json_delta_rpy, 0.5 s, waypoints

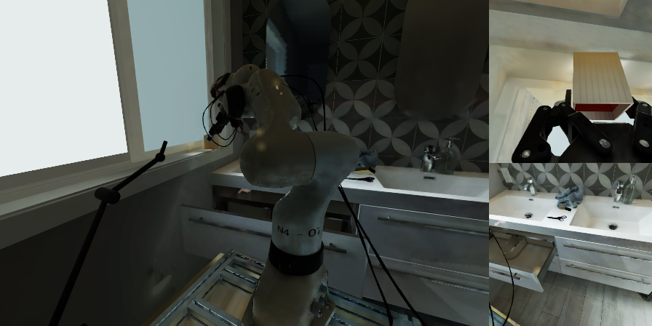R 506 677 183, -18 51 -84, -95 -32 0, 68. Camera -429 -132 324, 83 52 -23, 53 -85 -1

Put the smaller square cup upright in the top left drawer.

{"arm": {"position": {"x": -1.0, "y": -0.7, "z": 14.2}, "rotation": {"roll": -0.1, "pitch": 0.0, "yaw": 0.0}}}
